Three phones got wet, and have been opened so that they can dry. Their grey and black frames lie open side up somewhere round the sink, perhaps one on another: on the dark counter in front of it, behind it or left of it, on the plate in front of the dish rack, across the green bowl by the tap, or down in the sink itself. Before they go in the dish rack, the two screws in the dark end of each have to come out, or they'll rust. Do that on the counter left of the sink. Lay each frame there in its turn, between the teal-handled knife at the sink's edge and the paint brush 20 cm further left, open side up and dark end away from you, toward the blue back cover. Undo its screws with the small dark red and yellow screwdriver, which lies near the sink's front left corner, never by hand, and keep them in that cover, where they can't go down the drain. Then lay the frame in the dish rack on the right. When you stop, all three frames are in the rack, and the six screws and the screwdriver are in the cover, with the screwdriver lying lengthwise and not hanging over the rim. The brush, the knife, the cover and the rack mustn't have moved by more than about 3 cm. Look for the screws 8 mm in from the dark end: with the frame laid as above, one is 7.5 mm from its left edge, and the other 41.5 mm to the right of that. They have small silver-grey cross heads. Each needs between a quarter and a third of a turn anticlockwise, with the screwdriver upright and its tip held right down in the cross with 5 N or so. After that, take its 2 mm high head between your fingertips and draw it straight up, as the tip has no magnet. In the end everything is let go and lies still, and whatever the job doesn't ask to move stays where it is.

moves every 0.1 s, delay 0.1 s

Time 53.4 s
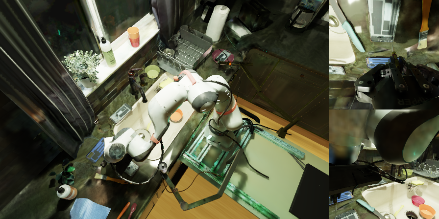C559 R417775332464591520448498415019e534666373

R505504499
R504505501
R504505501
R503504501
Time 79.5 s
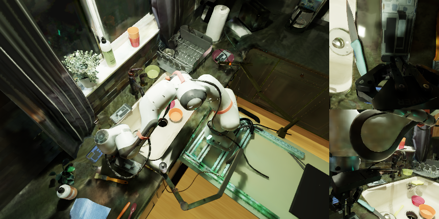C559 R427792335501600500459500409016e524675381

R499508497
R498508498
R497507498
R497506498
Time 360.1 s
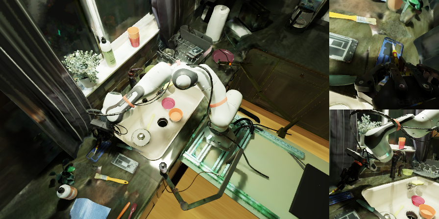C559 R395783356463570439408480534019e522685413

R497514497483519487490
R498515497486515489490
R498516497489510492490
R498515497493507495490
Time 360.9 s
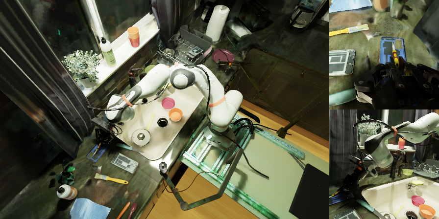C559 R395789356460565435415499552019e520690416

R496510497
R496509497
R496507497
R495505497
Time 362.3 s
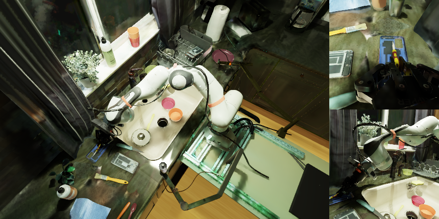C559 R394792355459564435416500554019e519693416

hold
hold
hold
R501501502
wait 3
R501500502500500499514
R501501501500500499513
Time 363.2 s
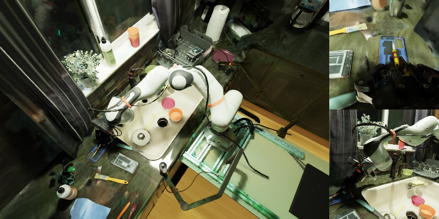C559 R394792355459564435415500553019e519693416

R501500501500500499513
R501499500500500499506
R500497498
R500496497
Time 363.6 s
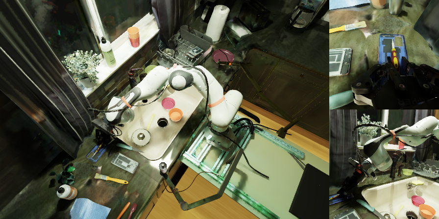C559 R394793356459565436416500553032e519693416

R500496498
R501497498
R502498499
R502498500
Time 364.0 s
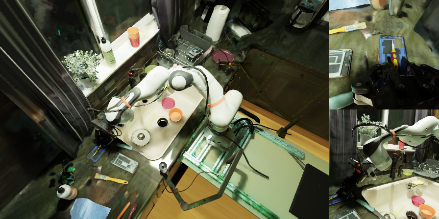C559 R394793355459564435415500553032e519693416

R502499501
R501499501
hold
hold
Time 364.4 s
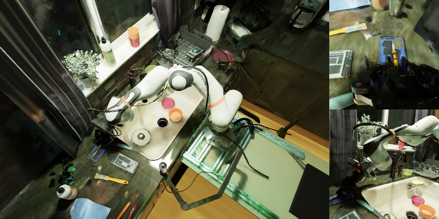C559 R394792355459564435415501553032e519692416

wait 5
R504487498503497502500
R507474497506495503500
R510475495511490505500
R514480494516487507500
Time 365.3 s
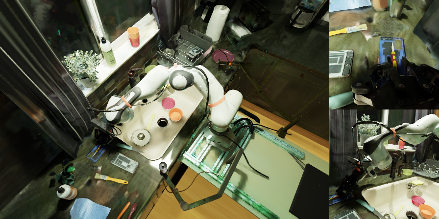C559 R394788355460565436413497550032e520690414

R518491493520484507500
R520500492521482507500
R520503491521481508500
R520504492521480508500
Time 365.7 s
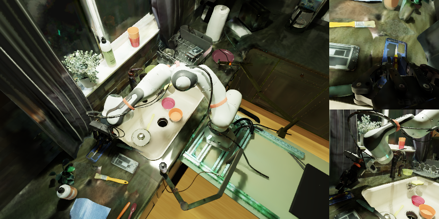C559 R398785353465574443408483534032e522683409

R519503493520479508500
R519503493520478507500
R519503493520478506500
R519503493519477506500
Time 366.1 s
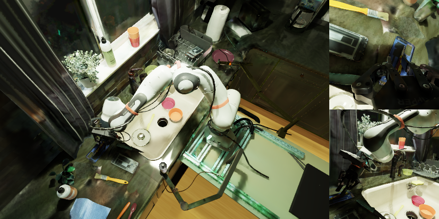C559 R402786351471583452404473511032e523679403

R519503491519476506500
R519503491518476505500
R519504491518475504500
R518505490517475504500
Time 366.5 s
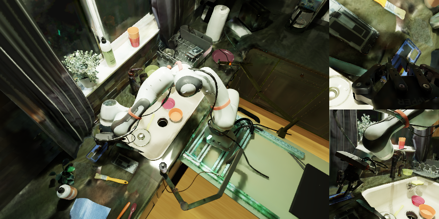C559 R407786349477590462406470486032e524676398

R518505490516474503483
R517506489516473502483
R517506489515473502485
R515506488515472501500
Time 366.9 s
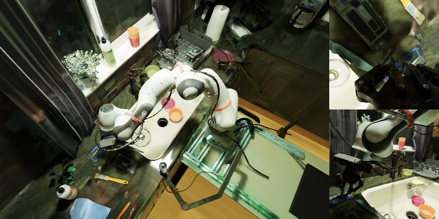C559 R412787348484595473412474460015e525674393

R513506487514472500500
R512507486513472499500
R510507485512471499500
R509507485511472498500
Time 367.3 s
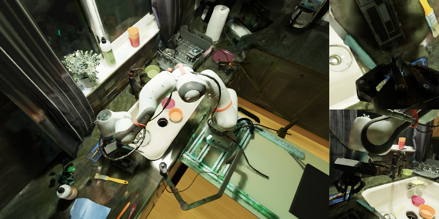C559 R417789346491598485424483437015e525673390

R505506487508478499500
R504507487506480498500
R503508487506480498500
R504508486506479497500
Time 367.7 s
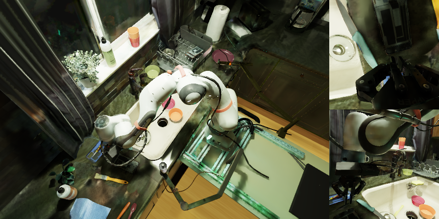C559 R420789346495600493436492423015e525673387

R501508486504483498500
R500509484503484498500
R500511484503483498500
R499512485502484498500
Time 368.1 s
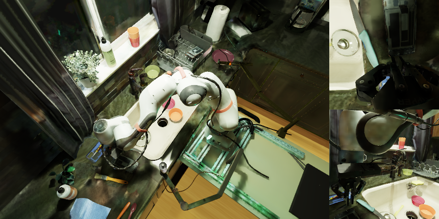C559 R422789345498600499446498416015e525673385

R498512485501486498500
R496511485500490499500
R495510486499492499500
R494510486498493499500
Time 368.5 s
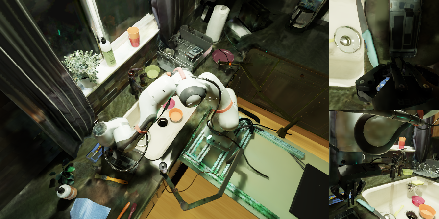C559 R423789345500600502451501413015e524674384

R494510486498493499500
R495509488498495499500
R497507491498497500500
R498503494
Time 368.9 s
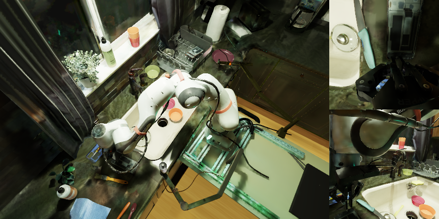C559 R422792342500600501456501410015e523676384

R499499497
R500497499
R501497499
R502498499
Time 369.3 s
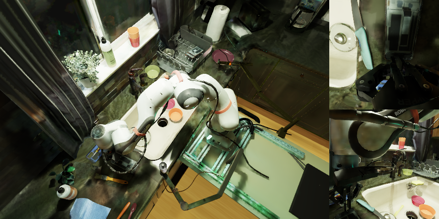C559 R421792341500600500457500410015e522677383

R502498500
R502499500
R502499501
R502499501
R502499501
R502499501
R502499500
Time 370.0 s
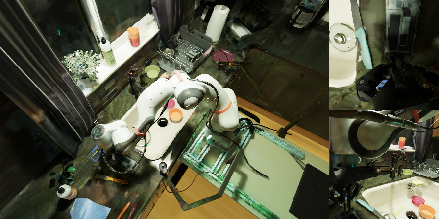C559 R421792341500600500457500410015e522677384

R503500500
R503500500
R503500500
R502499500
hold
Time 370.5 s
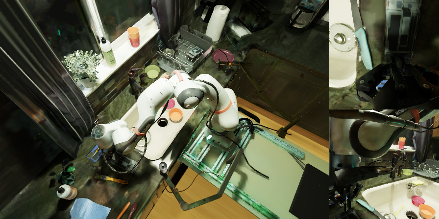C559 R421792341500600500457500410015e523677384

hold
hold
R501503500
R501507500
R501509499
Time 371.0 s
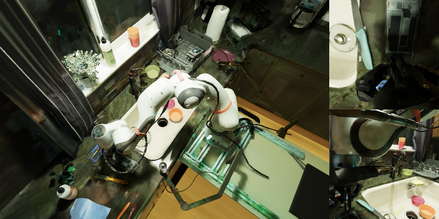C559 R422792341500600500457500410015e523676384

R501509500
R499509500
R498508500
R497507500
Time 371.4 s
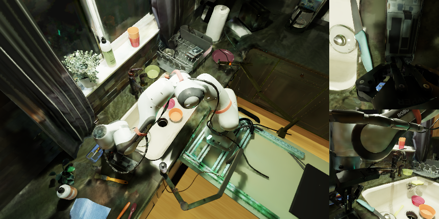C559 R423793341500600499456499410015e523676384

R496506500
R496505500
R496505501
R496505500
R496504500
R496503499
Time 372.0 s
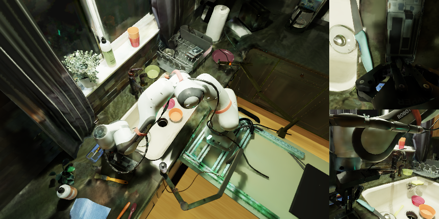C559 R423794341500600499456499410015e523677384

R496502499
R496500499
R496499499
R497499499
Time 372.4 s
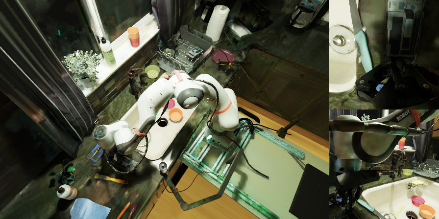C559 R423795341500600499456499410015e522677384

R498499500
hold
hold
hold
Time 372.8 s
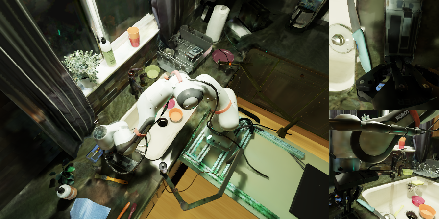C559 R422795341500600499456499410015e522677384

hold
hold
hold
hold
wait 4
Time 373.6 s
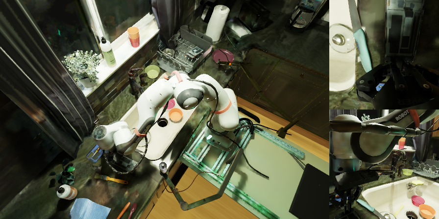C559 R422795341500600500456500410015e522677384

hold
R500500500500500500485
R500500500500500500485
R500500499500500500488
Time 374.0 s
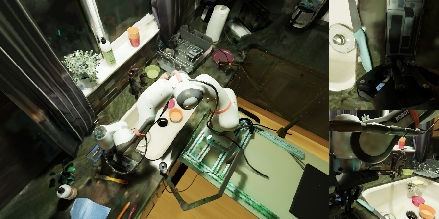C559 R422795341500600500456500410003e522677383

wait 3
R500499500
R500498500
R500496500
R500495500
R500493500
R501492499
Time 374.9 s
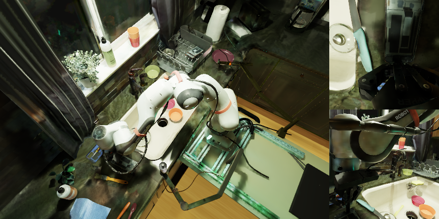C559 R422794341500600500456500410003e522677383

R502490499
R502488499
R503489500
R503491500
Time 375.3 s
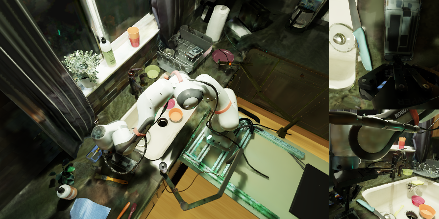C559 R421793341500600500456500410003e522677383

R504493501
R504495500
R505495500
R504495500
R504495500
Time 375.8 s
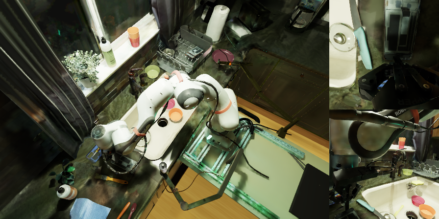C559 R421792341500600500456500410003e522677383

R504496500
R504498500
R505500500
R505502500
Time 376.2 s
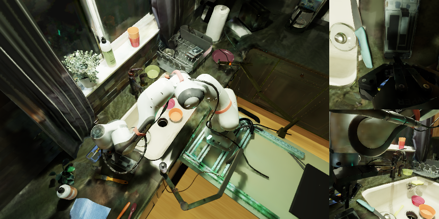C559 R421790341500600501456500410003e523676383

R504502500
R502501500
hold
hold
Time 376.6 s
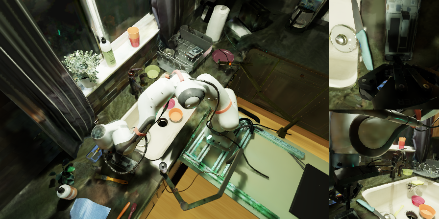C559 R422791341501600500456500410003e523676383

R498500500
R498500500
R498500499
R498501499
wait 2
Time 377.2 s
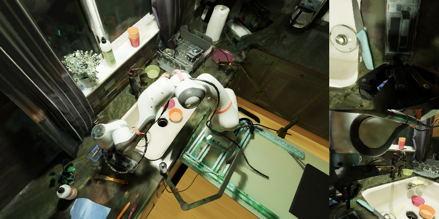C559 R422791341500600500456500410003e523676383

hold
hold
R486500501499501502496
R473500501499503505496
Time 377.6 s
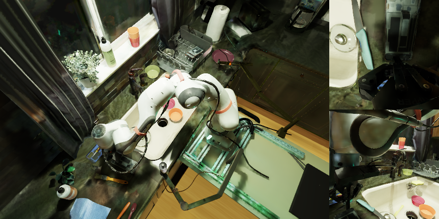C559 R422791341500600500456499410003e523676384

R461501502498505507496
R453502502498507508496
R448505501498508509496
R446507500498508509496
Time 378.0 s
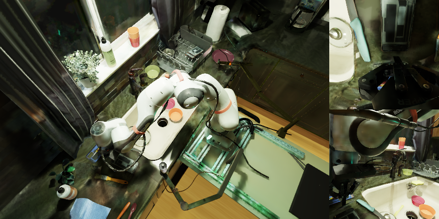C559 R413789343492600497453493412003e522678384

R458508498499507507496
R460508497499506506496
R463508497500506506496
R463506498500506506496
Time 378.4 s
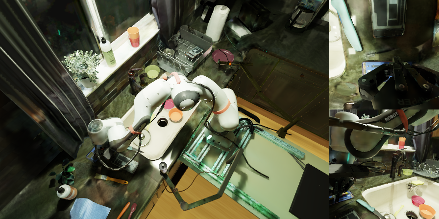C559 R403789343485599494450487414003e519682384

R469506498501505504496
R472509498501505504496
R475511498501504503496
R477512498501504503496
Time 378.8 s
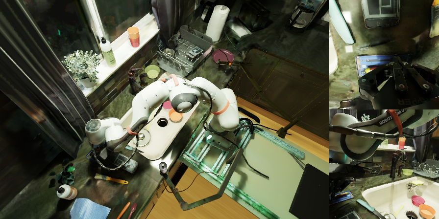C559 R398789343482598493448484416003e517686383

R479512499501504503496
R482511499502504503496
R485512499502503502496
R488513499502503501496
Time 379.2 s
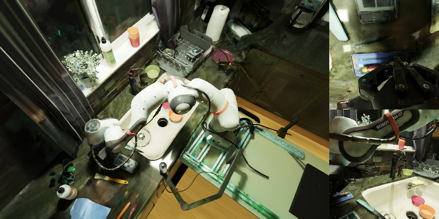C559 R395791343480598492448483417003e515688383

R489513499502503501496
R489512499502503501496
R489510499503502501496
R490508499503502501496
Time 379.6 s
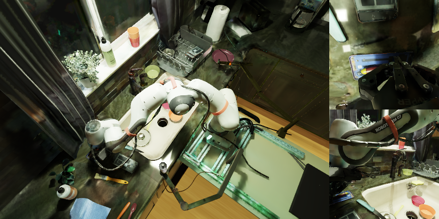C559 R395793343480598492447483417003e515689383

R490506499503502501496
R490506499503502501496
R490506500503502501514
R492506500503502501509
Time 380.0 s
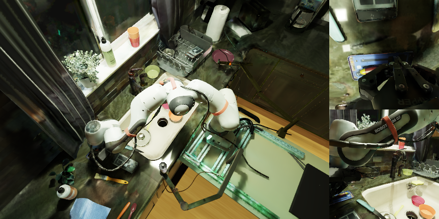C559 R394794343479598493447483417004e514690382

R494504500502502501509
R496501501
R498499502
R500498503
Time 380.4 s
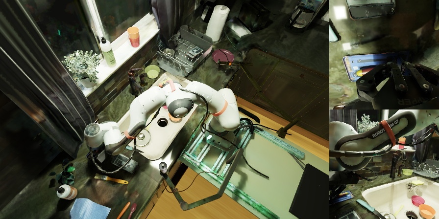C559 R392795342478597495446483418012e513692381

R502498502
R503499501
R503499501
R503499500
